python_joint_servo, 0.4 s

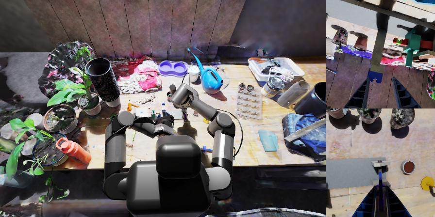R joints -87 -39 60 -71 -63 96 -41, 516 -142 124, 25 -18 -95, 0 -98 19, 14. L joints -106 29 -99 -114 36 90 128, 469 6 138, 84 4 -55, -20 95 -23, 35. Camera -89 27 1154, 51 -2 -86, -3 -100 1
right.servo_j([-1.521, -0.674, 1.044, -1.246, -1.103, 1.668, -0.717])
right.gripper.move(0.014)
left.servo_j([-1.847, 0.508, -1.732, -1.995, 0.625, 1.574, 2.239])
left.gripper.move(0.035)

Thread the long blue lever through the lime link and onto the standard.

right.servo_j([-1.596, -0.709, 1.108, -1.277, -1.192, 1.664, -0.681])
left.servo_j([-1.742, 0.567, -1.564, -1.995, 0.685, 1.610, 1.945])
left.gripper.move(0.036)
